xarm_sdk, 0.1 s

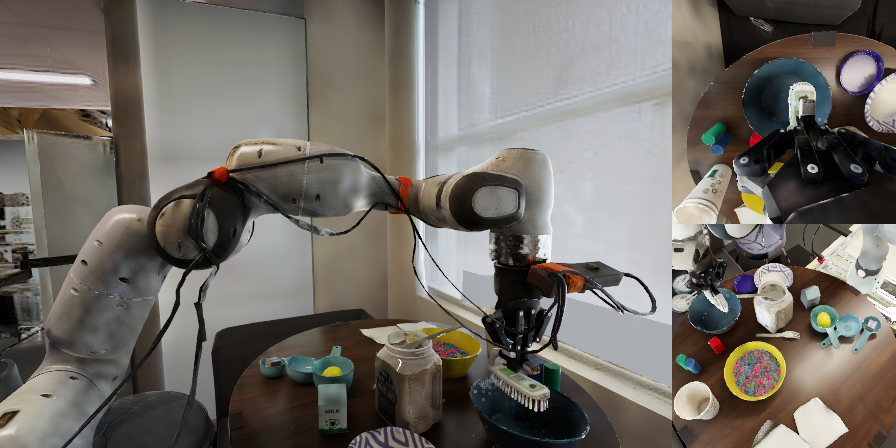R 656 -222 142, 0 0 -100, -99 10 0, 13. Camera 158 -562 416, 44 89 -7, 90 -44 -2
arm.set_servo_cartesian([656.0, -222.3, 141.7, -179.8, -0.1, -95.8])
arm.set_gripper_position(128)

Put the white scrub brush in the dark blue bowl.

arm.set_servo_cartesian([655.1, -222.5, 102.7, -180.1, -0.1, -95.9])
arm.set_gripper_position(0)
